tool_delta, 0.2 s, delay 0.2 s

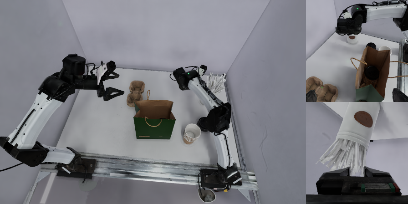R 322 760 626, 76 47 45, -61 30 73, 24. L -133 549 443, 87 41 28, 31 -1 -95, 93. Camera 986, 2 84 54, 100 -3 0

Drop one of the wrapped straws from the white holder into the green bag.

R502502523499500500500 L500500500
